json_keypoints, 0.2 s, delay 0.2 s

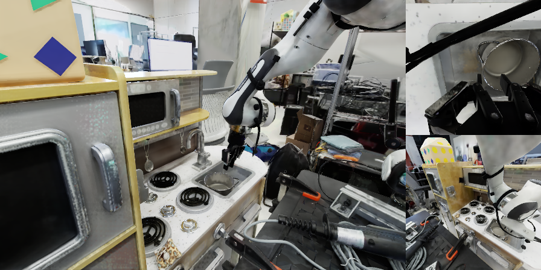R 628 -258 109, 12 11 -99, 0 99 12, 35. Camera 228 382 539, 61 -70 -36, -75 -66 3
{"arm": {"points": [613.4, -271.7, 227.6, 628.3, -285.2, 106.1, 628.2, -230.6, 112.5]}}

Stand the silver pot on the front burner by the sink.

{"arm": {"points": [614.9, -274.6, 224.6, 630.1, -286.9, 103.0, 629.7, -232.2, 109.9]}}
